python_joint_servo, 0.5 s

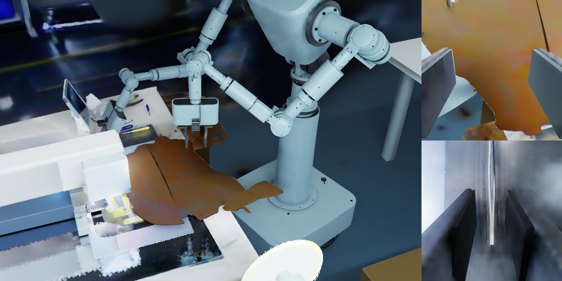R joints 148 -82 -86 -68 0 66 9, 742 -425 30, 51 -14 -85, -27 -96 0, 22. L joints -156 -107 139 -86 -21 121 -114, 590 69 249, 0 0 -100, 81 -58 0, 59. Base. Head -15 53. Camera 1475 1311 1367, -49 -64 -59, -79 61 0
right.servo_j([2.576, -1.437, -1.498, -1.184, -0.008, 1.145, 0.166])
right.gripper.move(0.022)
left.servo_j([-2.728, -1.862, 2.427, -1.504, -0.371, 2.120, -1.997])
left.gripper.move(0.059)
base.move(0.000, 0.000, 0.000)
head.move(-0.259, 0.918)

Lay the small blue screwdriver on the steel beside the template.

right.servo_j([2.562, -1.441, -1.467, -1.285, -0.006, 1.231, 0.131])
right.gripper.move(0.055)
left.gripper.move(0.058)
